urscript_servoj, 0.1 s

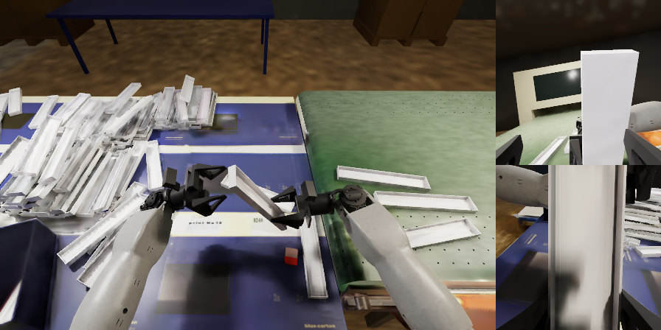R joints -14 -22 21 88 -16 3 75, 529 -13 212, -6 99 -13, 99 8 15, 55. L joints 12 23 -13 -82 53 -15 84, 546 124 312, -2 -87 49, -99 -7 -15, 82. Torso joints -310. Base. Camera 156 59 786, 69 0 -73, 0 -100 0
servoj([-0.2370, -0.3885, 0.3735, 1.5433, -0.2720, 0.0553, 1.3074]) # right
rq_move(99) # right
servoj([0.2068, 0.4068, -0.2329, -1.4316, 0.9238, -0.2610, 1.4595]) # left
rq_move(21) # left
set_torso([-0.310])
set_base([0.000, 0.000, 0.0000])

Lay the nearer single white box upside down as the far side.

servoj([-0.2586, -0.3579, 0.3647, 1.5049, -0.3046, 0.0817, 1.3211]) # right
rq_move(114) # right
servoj([0.2286, 0.4124, -0.2680, -1.4360, 0.9361, -0.2619, 1.4412]) # left
rq_move(22) # left
set_base([0.000, 0.000, -0.0003])
